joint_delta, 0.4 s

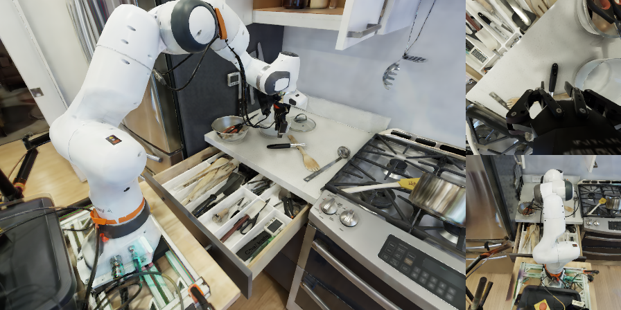R joints 14 38 -12 -94 17 135 30, 701 56 102, 6 7 -100, 60 80 9, 51. Camera -37 -506 632, 52 62 -58, 76 -65 -2

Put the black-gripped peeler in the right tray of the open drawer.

R486584503607506472516501
